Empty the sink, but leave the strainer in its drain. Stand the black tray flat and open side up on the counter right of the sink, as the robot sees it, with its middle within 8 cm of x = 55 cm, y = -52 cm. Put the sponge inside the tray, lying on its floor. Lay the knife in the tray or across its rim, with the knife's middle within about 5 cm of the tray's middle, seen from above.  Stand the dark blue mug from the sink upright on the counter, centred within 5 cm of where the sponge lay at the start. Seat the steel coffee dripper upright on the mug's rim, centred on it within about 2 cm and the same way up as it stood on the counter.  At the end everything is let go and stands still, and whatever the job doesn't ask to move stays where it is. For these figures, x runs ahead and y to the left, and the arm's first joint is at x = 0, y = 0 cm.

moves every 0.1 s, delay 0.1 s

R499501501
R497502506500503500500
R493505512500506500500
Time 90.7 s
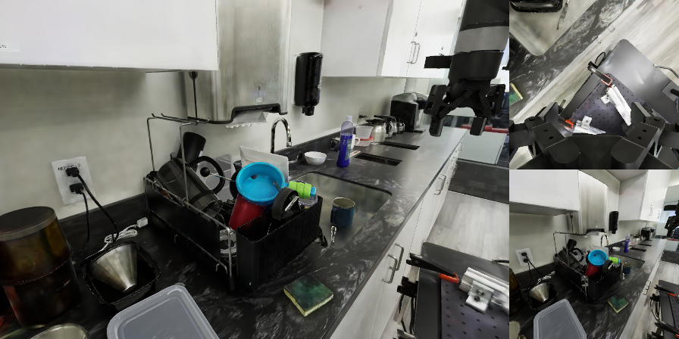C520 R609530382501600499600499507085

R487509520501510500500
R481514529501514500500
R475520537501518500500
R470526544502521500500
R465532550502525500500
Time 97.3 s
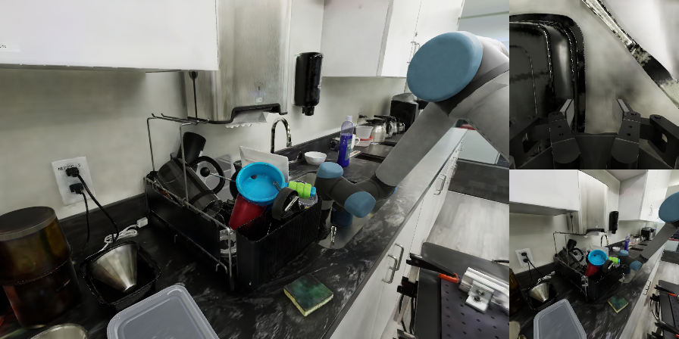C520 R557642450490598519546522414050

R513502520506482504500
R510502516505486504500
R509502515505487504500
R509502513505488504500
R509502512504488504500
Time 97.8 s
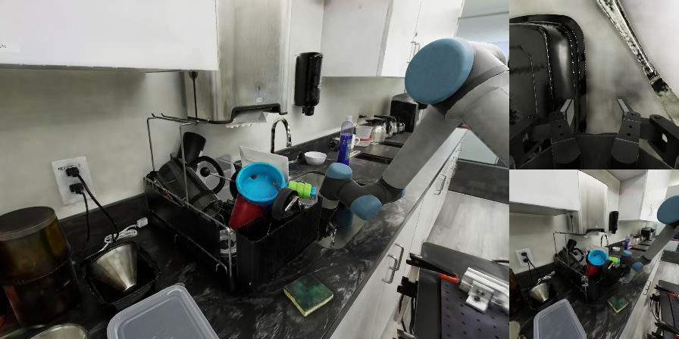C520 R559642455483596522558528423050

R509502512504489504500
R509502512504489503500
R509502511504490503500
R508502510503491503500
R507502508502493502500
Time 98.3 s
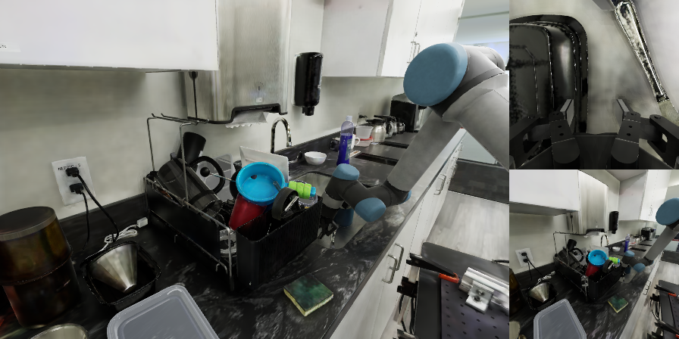C520 R561642458477594524565534432050

R504502507501496502500
R502502506
R501502506
R501501507
R502501507
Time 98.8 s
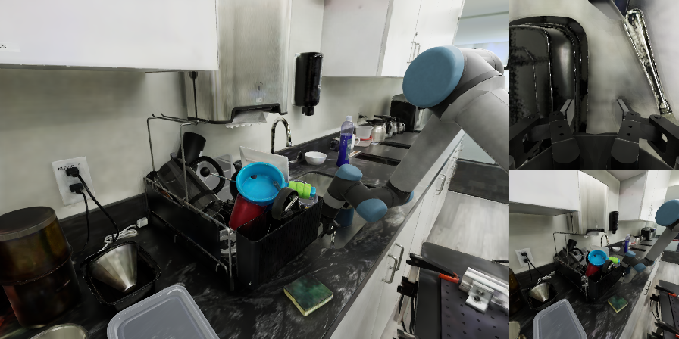C520 R562643460474593524568536436050

R502500507
R503500506
R503500506
R502500505
R503500505
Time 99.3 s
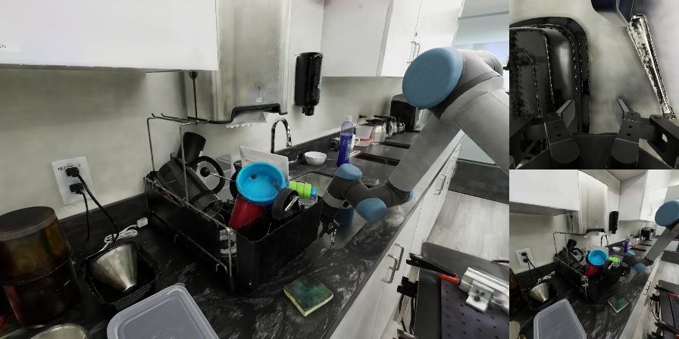C520 R562643462474593525568536436050

R503500504
R503500504
R503500504
R504500504
R504500505
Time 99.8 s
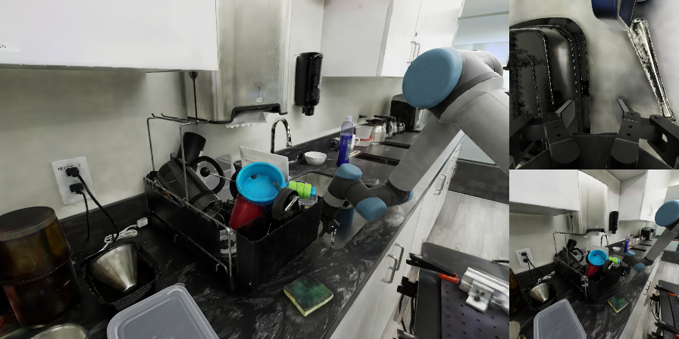C520 R563643463474593524568536436050

R504500505
R504500505
R504499505
R504499505
R504499505
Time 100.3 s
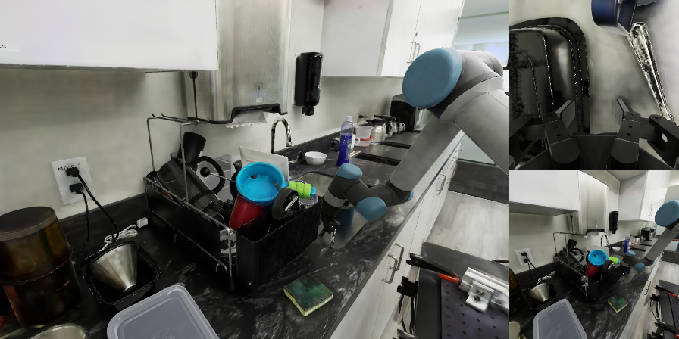C520 R563643463474593524568536436050

R503499504
R503499503
R502499503
R502499503
R502499503
R502499503
R502499502
R501496503502500502500
R500493503504500504500
R499490504505500505500
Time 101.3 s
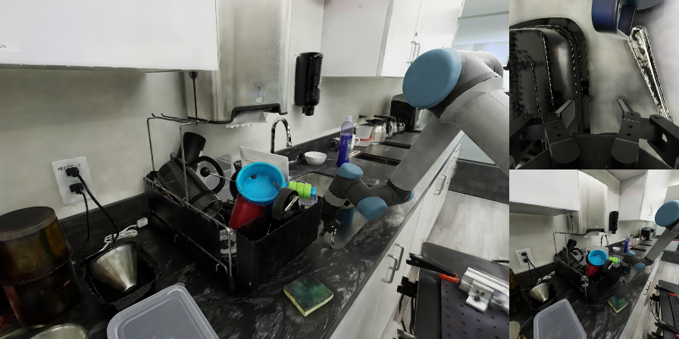C520 R564643464473593525568536436050

R498487505506500506500
R497484506506500506500
R496481507506500506500
R495478508506500507500
R493476509506500507500
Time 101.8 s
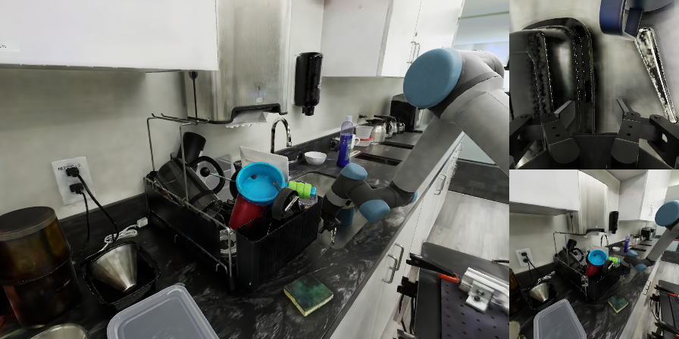C520 R563640465468590530566543438050

R492474511507500507500
R490473512507501507500
R489473514507501507500
R488473514506501506500
R487474516506500506500
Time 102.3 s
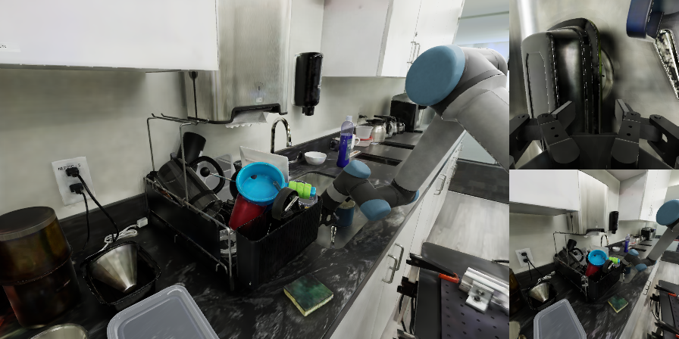C520 R560634468462586535562551441050

R485474517506500506500
R483474518506500506500
R481474519506500507500
R483478517505500506500
R485482515505500505500
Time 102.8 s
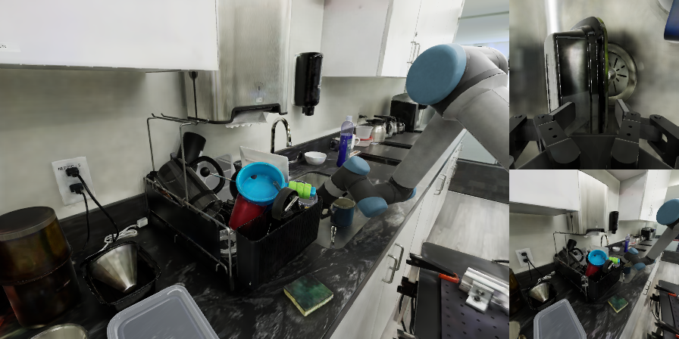C520 R556627472458581540559558444050

R488486512504500504500
R490490509503500503500
R492493507
R493494506
R494496505
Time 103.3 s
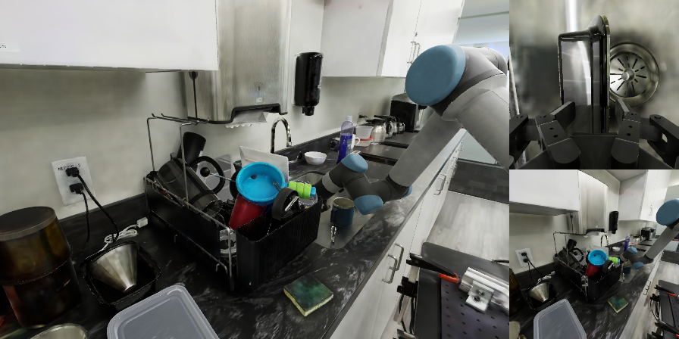C520 R552623476455578543557563446050

R495497504501500501500
R496498504
R496498503
R496498503
R496498503501500501500
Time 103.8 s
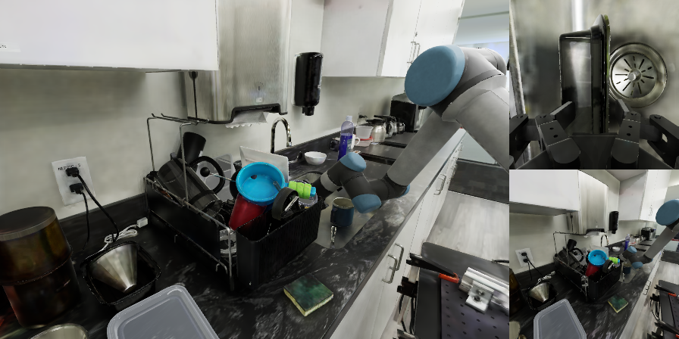C520 R551622478454577544556564447050

R497499502
R497500502
R497500502
R497499502
R497499502500500501500
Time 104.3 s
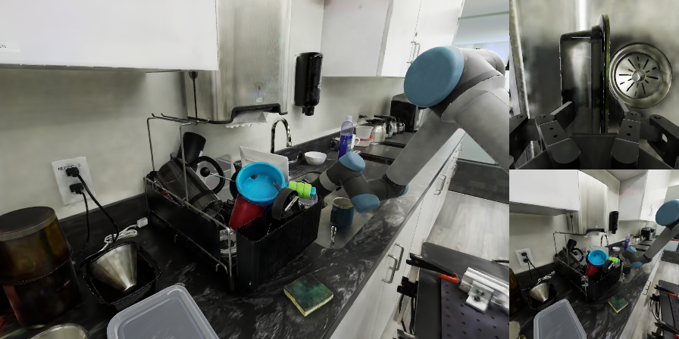C520 R550621478453576544556564448050

R497499502
R497499502
R497500502500500501500
R497500502
R498501501
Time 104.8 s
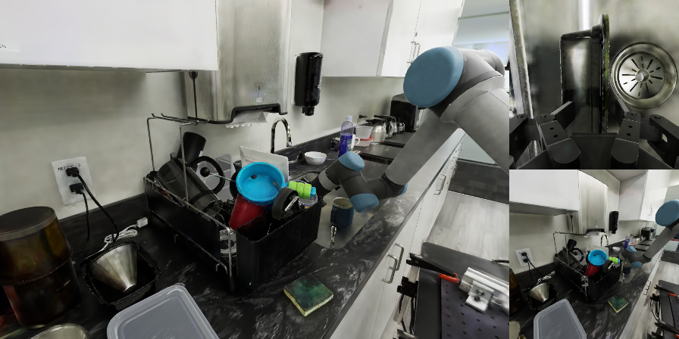C520 R549621479453576545555565448050

hold
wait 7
R502496498
R504493496
R504491496
R504490497
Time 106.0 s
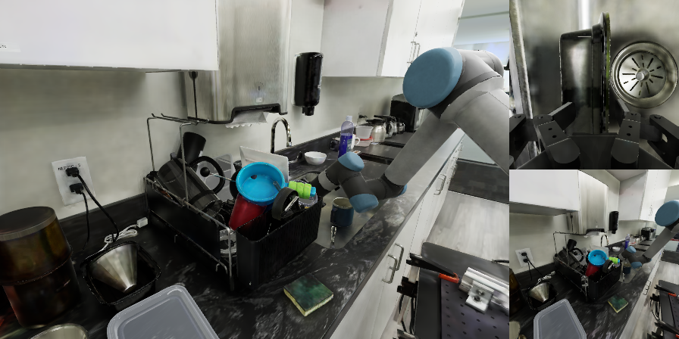C520 R549621479452576544555565448050

R501491501501500500518
R498493504501500500518
R495497508501500500532
R492500511501500500532
R490505512501500500521
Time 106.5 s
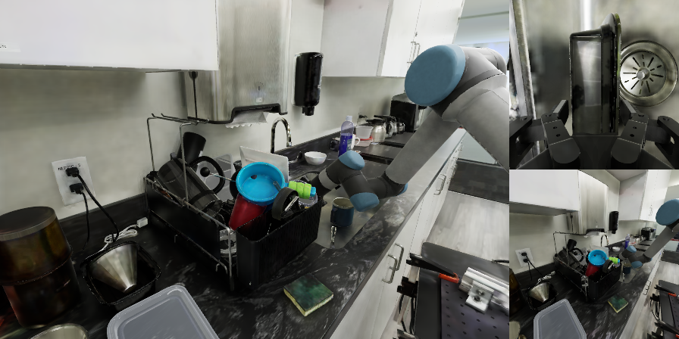C520 R548620479452576545555565448065

R489510513500500500514
R490511511
R490513511
R490514510
R493512508500500500488
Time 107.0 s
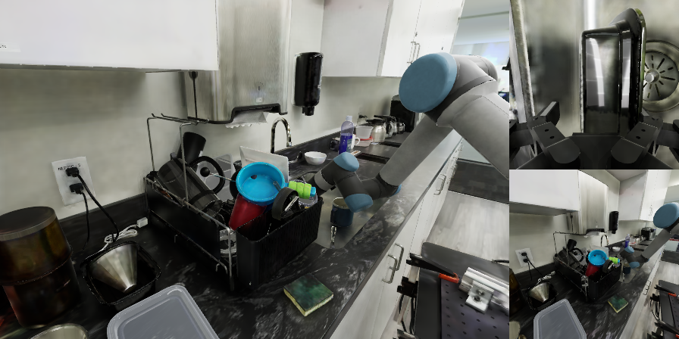C520 R545622482452576545555565448082

R495509506500500500488
R498506504500500500460
R499504502500501500460
R501502500500501500460
R501501499500500500460
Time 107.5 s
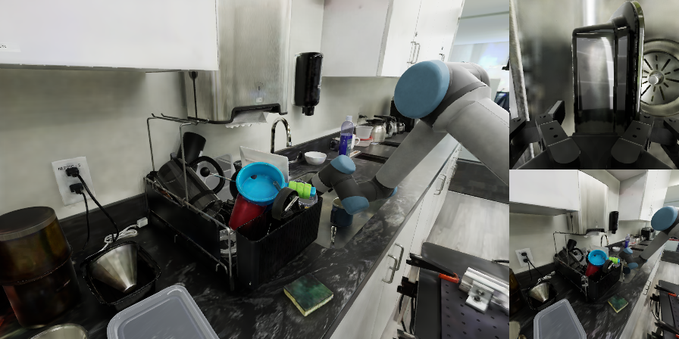C520 R544625484452576545555565448058

R502499499501500500460
R503499498500500500460
R504493496500500499465
R505490496500500499469
R512470491499500499473
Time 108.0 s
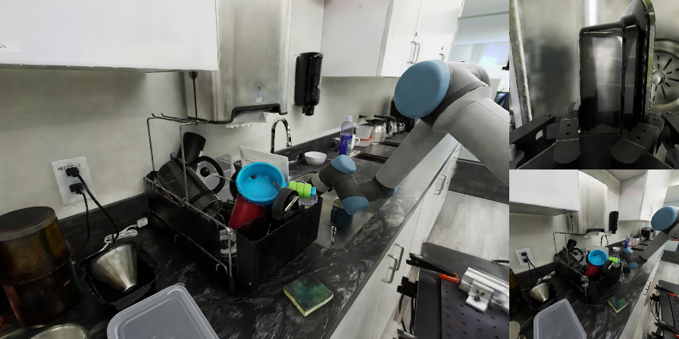C520 R544624484452575545555566449027

R518452486499500499474
R527436487496498495475
R534425489493497491475
R541421494489495486475
R534437497490495488490
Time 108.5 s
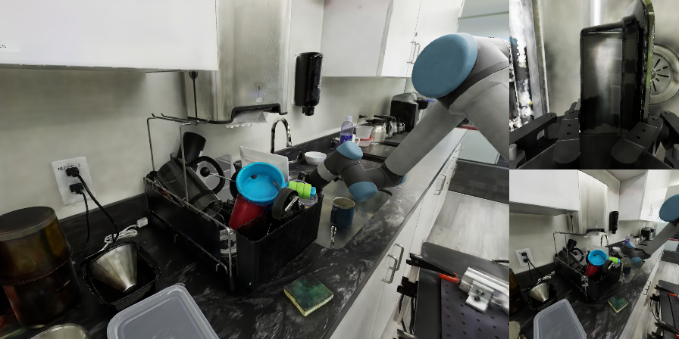C520 R549611480454578542558562447024

R537437500488494486490
R540438502487492484490
R545434506486491481490
R549433509487488479490
R552432511487487478490
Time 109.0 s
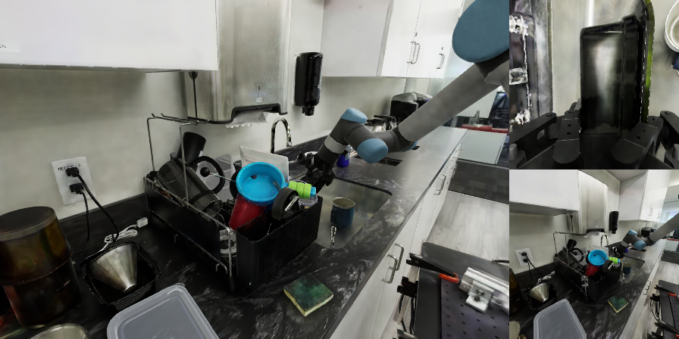C520 R560593480465590527571544445025

R554434512488485477490
R555436514489484477490
R556438515489482477490
R557439516489482477490
R557440516489481477490
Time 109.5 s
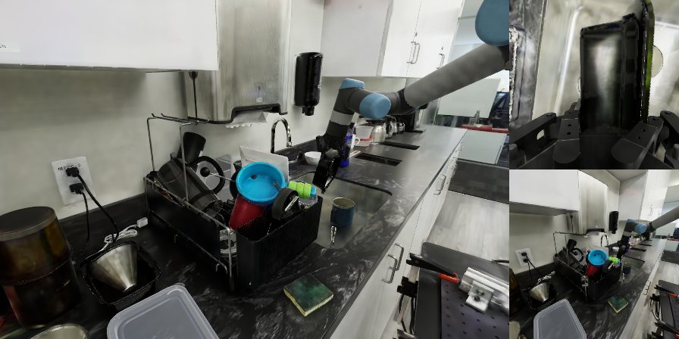C520 R575576484485598511587518453025

R557440516490481477490
R557441516490481477490
R557443516489482477490
R544456513492486482490
R532470509494491488490
